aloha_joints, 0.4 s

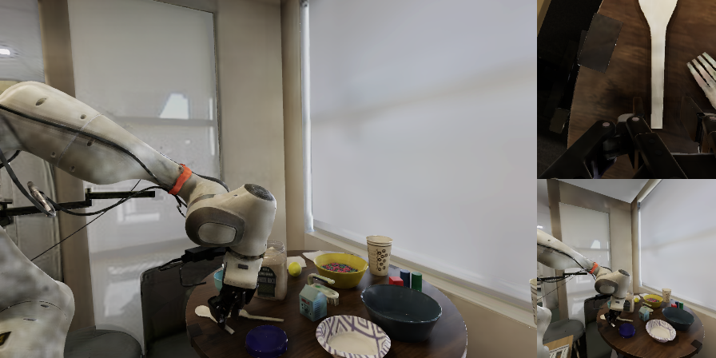R joints 1 -24 -4 -151 19 117 56, 357 53 28, -12 33 -94, 93 36 1, 37. Camera 171 -555 413, 45 89 -7, 89 -45 -2
[0.013, -0.417, -0.063, -2.627, 0.324, 2.048, 0.985, 0.42]

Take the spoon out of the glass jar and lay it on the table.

[-0.018, -0.473, -0.057, -2.499, 0.284, 1.859, 1.037, 0.42]
